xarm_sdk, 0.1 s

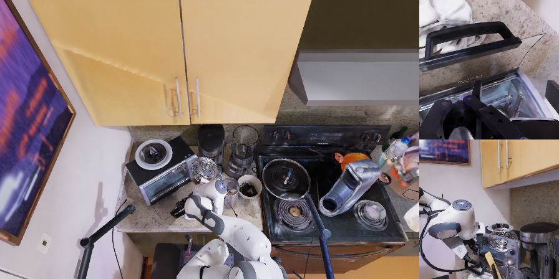R 343 119 192, 14 57 -81, -56 72 41, 71. Camera -254 -26 1528, 61 0 -79, 0 -100 0
arm.set_servo_cartesian([343.3, 119.5, 192.0, 153.2, 24.7, -154.2])
arm.set_gripper_position(730)

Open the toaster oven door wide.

arm.set_servo_cartesian([338.6, 124.6, 191.8, 152.3, 24.9, -154.6])
arm.set_gripper_position(847)
